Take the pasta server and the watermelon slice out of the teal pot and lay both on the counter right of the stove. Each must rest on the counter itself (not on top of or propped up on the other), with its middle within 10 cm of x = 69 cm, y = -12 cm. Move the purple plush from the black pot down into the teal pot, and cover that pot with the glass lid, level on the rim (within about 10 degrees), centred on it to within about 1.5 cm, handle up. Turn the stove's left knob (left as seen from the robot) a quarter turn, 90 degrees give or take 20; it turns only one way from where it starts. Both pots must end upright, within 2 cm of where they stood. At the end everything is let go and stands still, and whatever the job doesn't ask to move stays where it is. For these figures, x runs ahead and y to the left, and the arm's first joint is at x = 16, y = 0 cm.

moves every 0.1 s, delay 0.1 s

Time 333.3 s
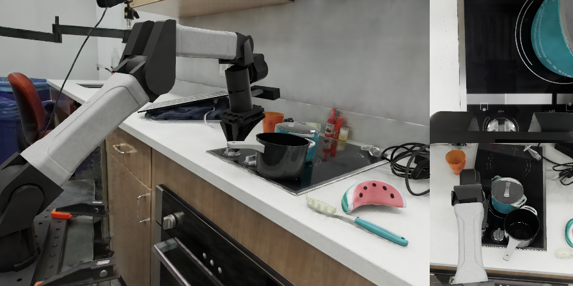C516 R516557430523596516560499420013

R500501501501500500488
R500501501501500500488
R500501501501500500488
R500501501501494500490
R500501501501489500490
R500501501500477500490
R500501501500466500490
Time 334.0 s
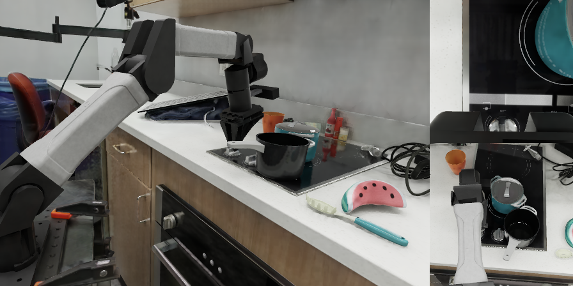C516 R516557430522596517565498424013

R500501501500457499490
R500501501500451499490
R500501501500448498490
R500501500500446498490
R500501500500445497490
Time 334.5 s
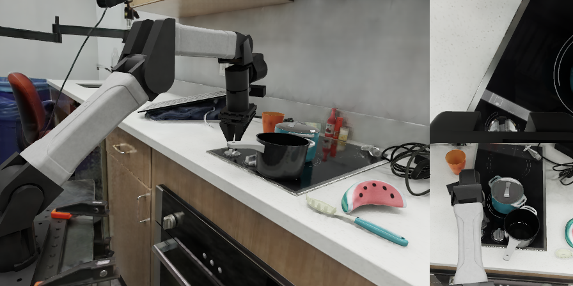C516 R516557429512596525594497467013

R500501500500444497490
R500501500501445496490
R501501500501446495490
R501501500501450494490
R502501500502453493490
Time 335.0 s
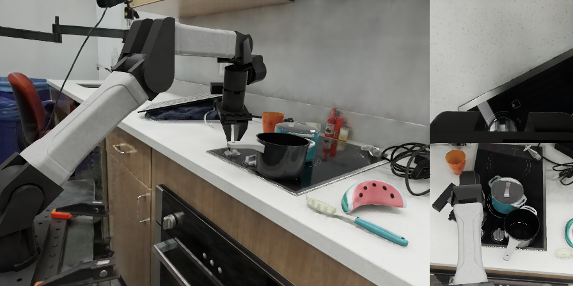C516 R515557429498596528596493528013

R502501500502462494490
R503501500502469495490
R503501500501480497490
R503501500501487498490
R503501500502493499490
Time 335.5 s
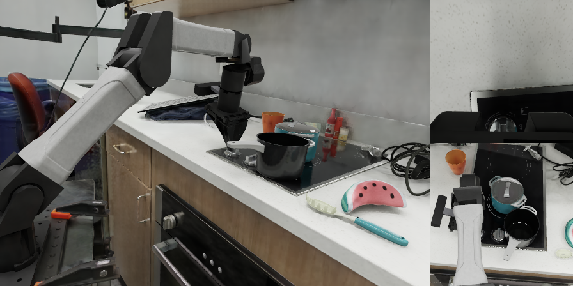C516 R515556429493596528581489558012

R503501501502495499490
R503501501502496499490
R504501501502497499490
R504501501502498500517
R503502501502499500517
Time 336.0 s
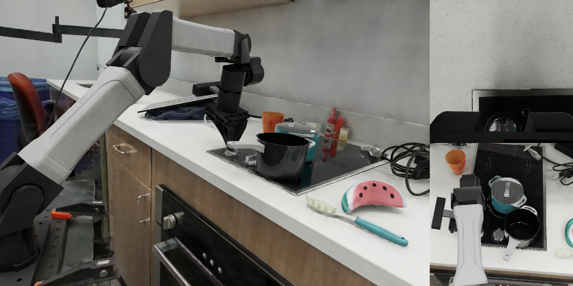C516 R515556429493596527579489561013

R503502501502499500516
R503500502
R502497504
R502498505
R502498505
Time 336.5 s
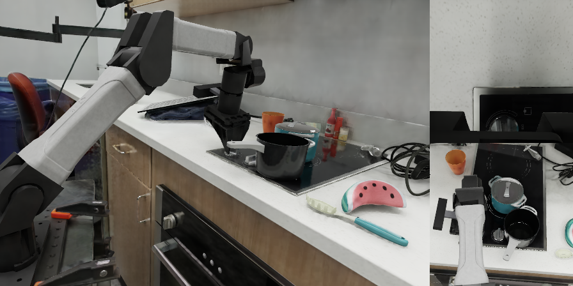C516 R516557428492596527579490561028

R502498505
R502498504
R502498504
R502498505
R502498504
R502498504
R502498504
R502498504
R502498504
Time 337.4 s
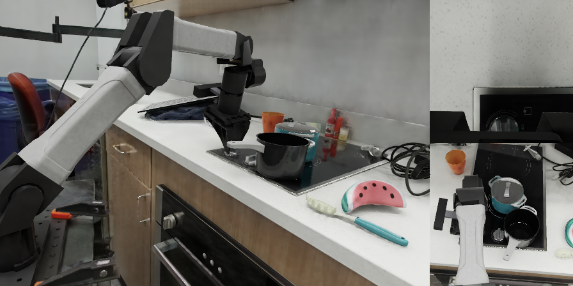C516 R516557428491596527578490561028

R502498504
R502498504
R502498504
R502489504503500497500
R502479504505500496500
R502458504508500492512
R500438502511500490511
R495424496511501489521
R488419488510501490514
R486435485507501493514
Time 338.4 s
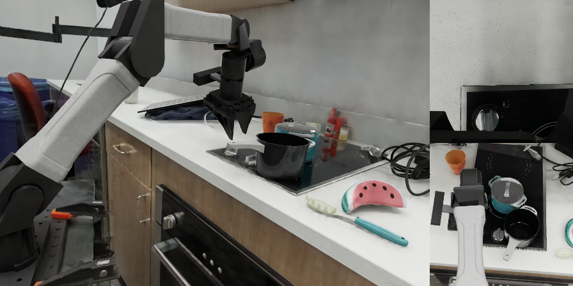C516 R519542431504591542575470559057

R485454485503501496500
R486478485
R486494485495501504500
R486499485494502505500
R486499485494502505500
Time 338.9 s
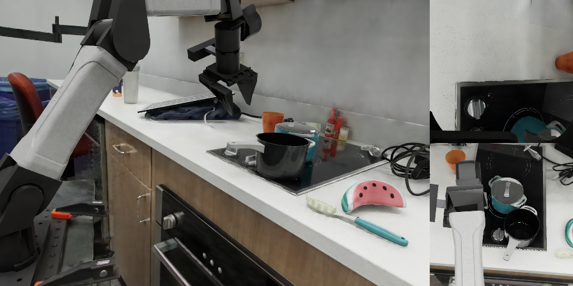C516 R519530431510587548572460556060

R486499485494502505500
R486499485494502505500
R486499485494502505500
R487499485494502505500
R489500486495502504500
R491502488495502504500
R492503490496501503500
R495502492497501502500
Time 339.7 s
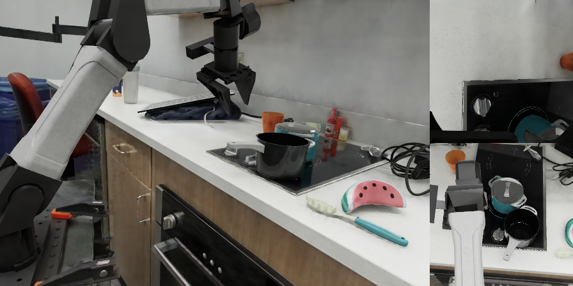C516 R516530429507589545574465557060

R498500495
R500499497
R500498499
hold
hold
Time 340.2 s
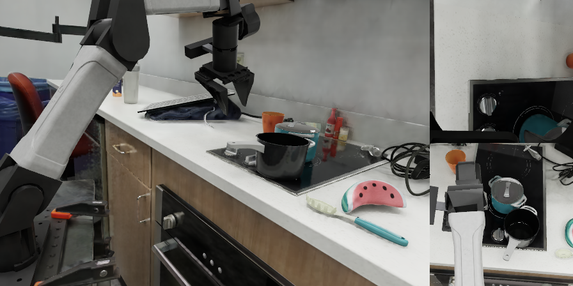C516 R515530428507589544575466557060

hold
R501502500
R501503500
R500503500
R500502501
R501500502
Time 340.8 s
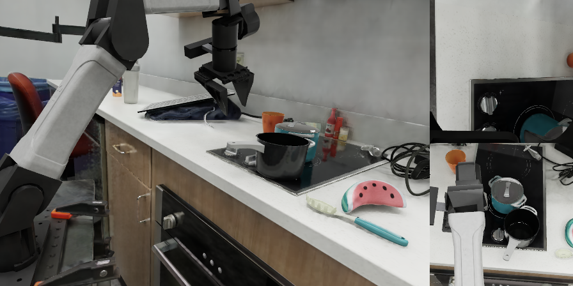C516 R515530427506590543575467557060

R502498502
R502498502
R502498502
R502498502
R502498502
R502498502
R502498502
R502498502
R502498502
R501498502
R501498502
R501498501
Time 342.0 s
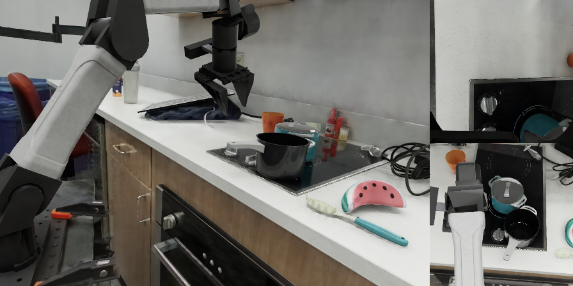C516 R515530427507590544575466557060

done
